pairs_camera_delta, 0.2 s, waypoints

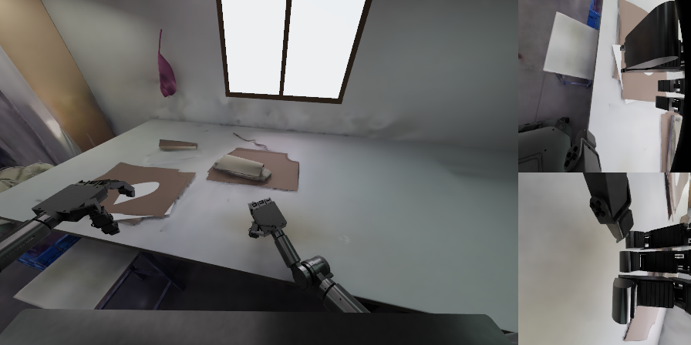R -13 211 734, -29 55 79, -9 80 -59, 0, tips -61 -87 115, -60 -96 120, -32 -94 97, -6 -90 64. L -477 137 555, 16 77 62, -40 -52 75, 123, tips -61 49 146, -92 188 127, -70 213 122, -11 105 33. Base. Camera 669, 1 -79 -61

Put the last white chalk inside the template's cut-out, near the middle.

R: position x=+0 y=+0 z=+0 thumb thumb_x=+0 thumb_y=+1 thumb_z=+1 index index_x=+0 index_y=+0 index_z=+0 middle middle_x=+0 middle_y=+0 middle_z=-1 ring ring_x=+0 ring_y=+0 ring_z=+0 | L: grip=+1 thumb thumb_x=+0 thumb_y=+1 thumb_z=+0 index index_x=-1 index_y=+1 index_z=+0 middle middle_x=+0 middle_y=+0 middle_z=+0 ring ring_x=+0 ring_y=+0 ring_z=+1 | base forward=+8 left=+6 turn_left=+0.8
